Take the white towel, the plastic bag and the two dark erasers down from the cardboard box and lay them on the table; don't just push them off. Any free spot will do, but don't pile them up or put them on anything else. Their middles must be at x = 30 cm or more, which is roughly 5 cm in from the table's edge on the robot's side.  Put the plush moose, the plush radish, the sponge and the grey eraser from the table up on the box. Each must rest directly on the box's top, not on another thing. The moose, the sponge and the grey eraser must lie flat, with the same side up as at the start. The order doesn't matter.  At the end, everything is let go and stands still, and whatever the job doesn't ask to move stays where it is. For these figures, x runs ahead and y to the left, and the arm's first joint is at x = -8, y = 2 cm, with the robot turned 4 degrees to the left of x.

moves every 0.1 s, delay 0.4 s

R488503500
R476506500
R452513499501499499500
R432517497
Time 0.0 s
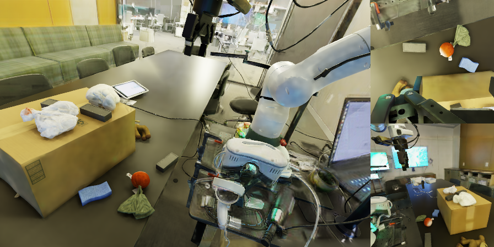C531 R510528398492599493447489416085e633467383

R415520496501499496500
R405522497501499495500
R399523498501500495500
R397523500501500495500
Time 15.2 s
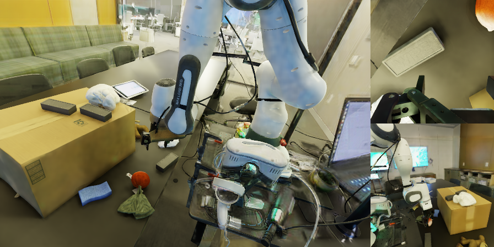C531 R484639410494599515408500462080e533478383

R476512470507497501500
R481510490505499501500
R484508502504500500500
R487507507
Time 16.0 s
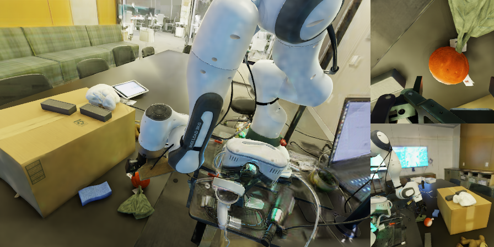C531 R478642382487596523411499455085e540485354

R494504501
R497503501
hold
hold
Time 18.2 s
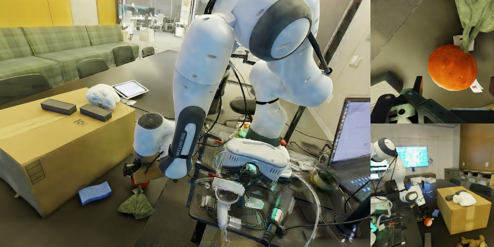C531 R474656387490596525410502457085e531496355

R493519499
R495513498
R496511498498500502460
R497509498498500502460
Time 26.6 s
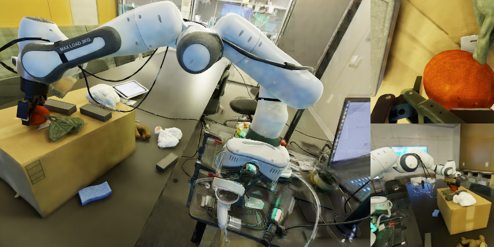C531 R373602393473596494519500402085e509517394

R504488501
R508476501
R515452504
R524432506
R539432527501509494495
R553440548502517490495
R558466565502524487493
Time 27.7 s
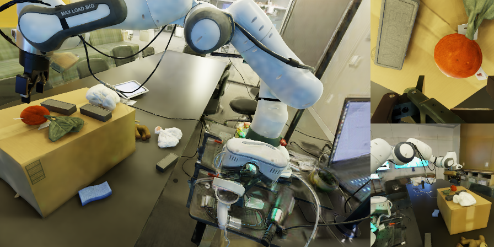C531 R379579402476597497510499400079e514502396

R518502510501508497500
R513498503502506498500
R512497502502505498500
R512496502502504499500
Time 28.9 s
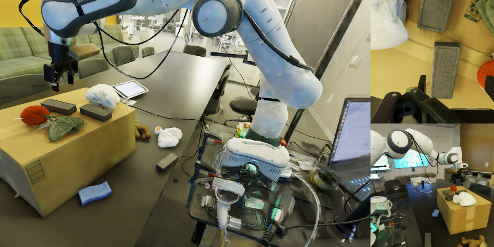C531 R392579419487599502487500401076e518493399

R497499500
R497499500
R497499500
R498499500
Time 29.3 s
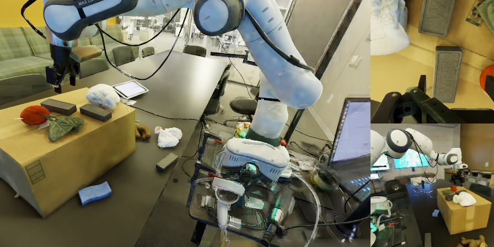C531 R392580419487599502487500401076e519493399

R498499500
R498499500
R498499500
R498499500
R498500500
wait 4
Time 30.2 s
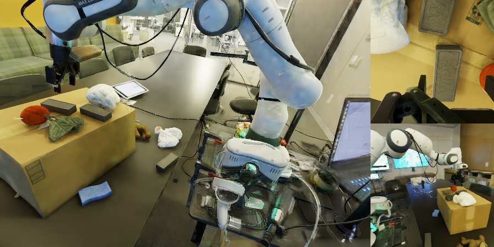C531 R392580419486599502487500401076e518493399

R498512501
R496522501499501499500
R492541502499503500500
R488555503499505500500
R485559503499505501500
R484556502499504501500
R485544501498503502500
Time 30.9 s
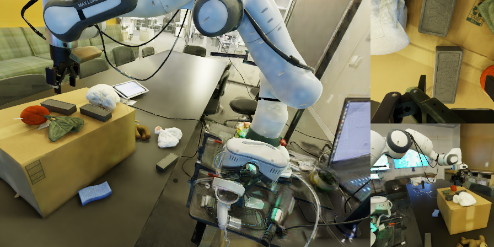C531 R392584419487599503487501401076e517495399

R486532500498502502500
R488520499497502503500
R489513499497501503500
R491507498497501502460
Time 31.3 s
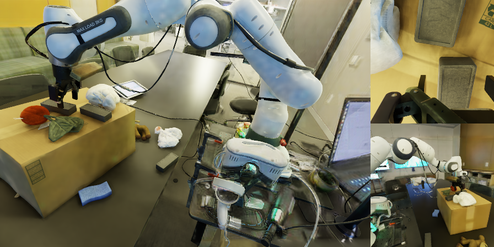C531 R390600420489599505484503401076e514503399

R493504498497501502460
R494503498497501502460
R495503498497501502460
R495503498497501501460
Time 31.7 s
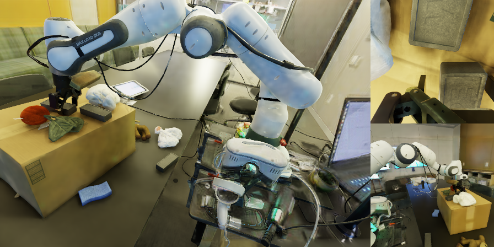C531 R389605420488599505483503401073e512507399

R497505498497501501460
R497492499497501501460
R498479499498501501460
R504459494
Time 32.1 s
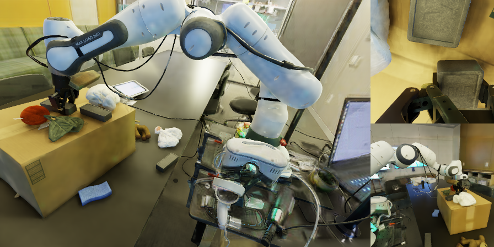C531 R388605420487599505483503401045e512508399

R512442489499499500490
R520443485
R528451484499498497490
R530470487499499496490
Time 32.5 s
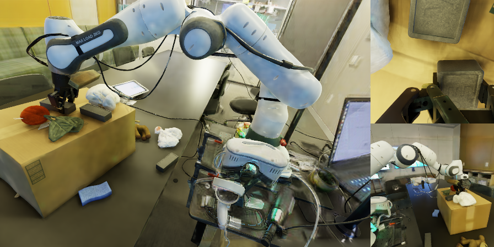C531 R386602421485599504482501402045e512507400

R528485492500499496490
R524495495501499496490
R520498497501499497490
R518497498501499497490
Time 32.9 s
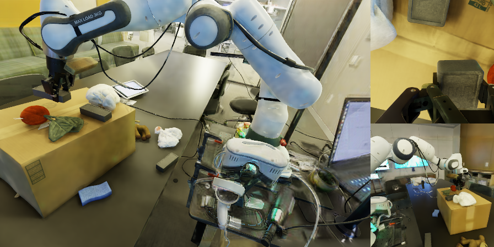C531 R387588417483599502483499401045e515501399

R516494498
R514494499
R513498499
R511503501
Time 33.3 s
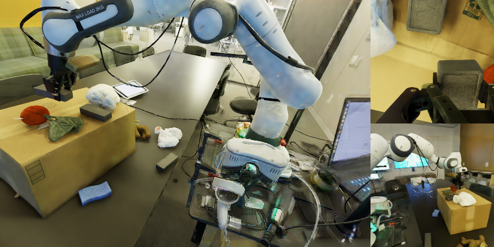C531 R389588417485599501483499401045e516497399

R508507502
R504507502
R500505502
R497501501
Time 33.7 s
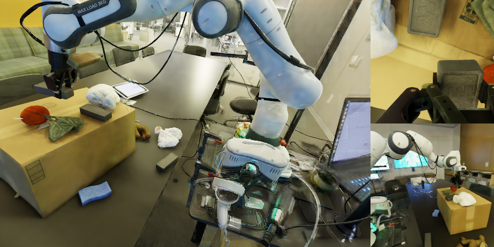C531 R392585416486599502484499401045e518494398

R495499501
R495499501
R495499501
R495499501
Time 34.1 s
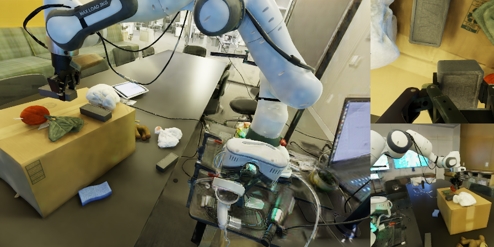C531 R394587416488599502484500401045e518493398

R496499501
R496500500
R497500500
R497501500
R498502500
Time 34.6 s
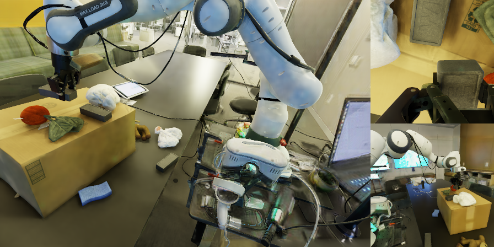C531 R394586416487599502484500401045e518493398

R498503500
R499503500
R499503501
R499502501
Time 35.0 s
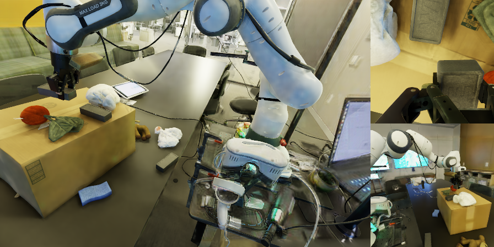C531 R393586416486599502484500401045e518493398

hold
hold
hold
hold
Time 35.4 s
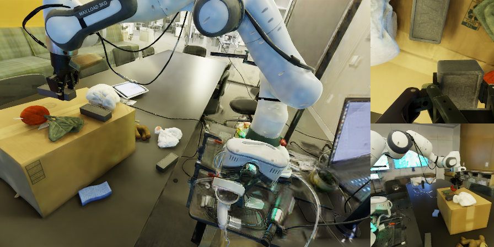C531 R393587416487599502484500401045e518494398

hold
R514498497
R526496495500499500490
R551496487500497500490
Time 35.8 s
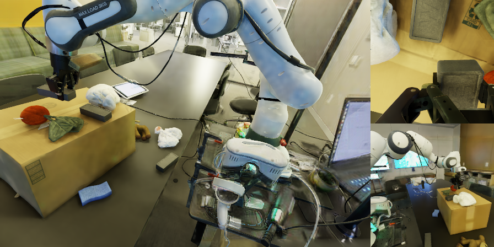C531 R392587416486599502484500401045e519493398

R574494480500496500490
R595495470499495500490
R609496464499494500490
R617500459499494500490
R621504457499493500490
R620509456499494500490
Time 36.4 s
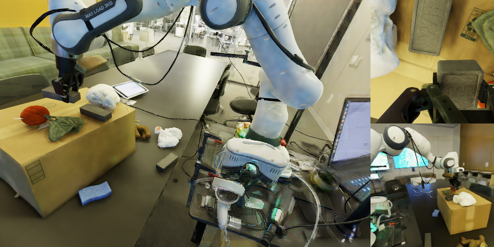C531 R402588413486599503486501401045e525484396

R617512456499495501490
R609525459499496501490
R602537463498496502490
R588554472498496502490
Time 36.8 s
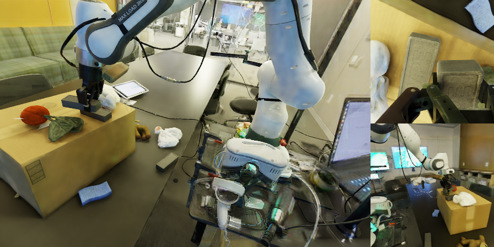C531 R428590403487599502492501400045e540469394

R575567481499496502490
R557577491499496502490
R541585497499496501490
R526591504499495501490
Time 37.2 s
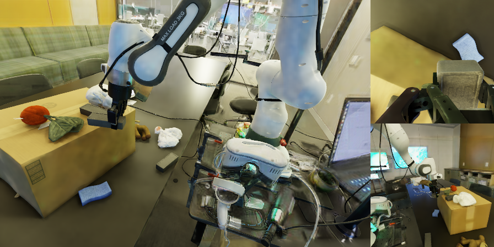C531 R454602393488599501498501400045e549463393

R515595509499495501490
R506596512499495501490
R498596512499495501490
R493585508499495502490
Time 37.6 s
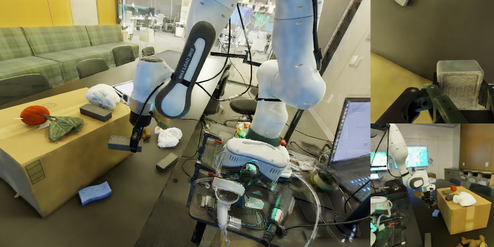C531 R468625391487599501502501400045e540470392

R491575503498496502490
R492556498498497502490
R493541495498498503490
R494525493498498503490
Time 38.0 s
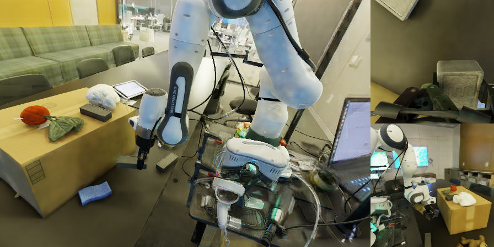C531 R471653396488599501506501400045e522488395

R495515492498498503490
R497506493498498502521
R498500494498498502521
R500500500500500500521
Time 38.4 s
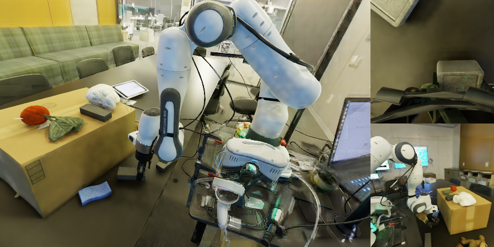C531 R470669398488599500507501400045e513503397

R500500500500500500514
R501499500500500500506
R502498499
R503497498
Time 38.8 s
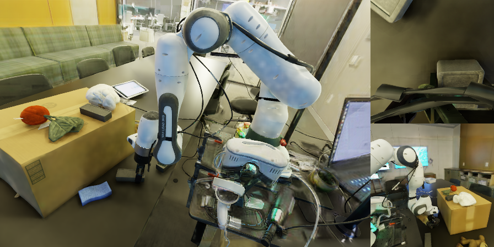C531 R468671398487599500507501400060e512507397

R504497497
R504496497
R506484497
R507472497
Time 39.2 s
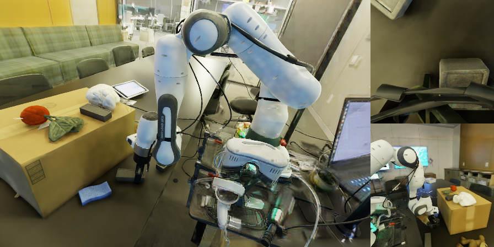C531 R468671399487599501507502400066e512507397

R502449492499495501500
R498428486499490502500
R478427471498479505510
R461434458497470506510
R452452453496466507511
R448468456496466507500
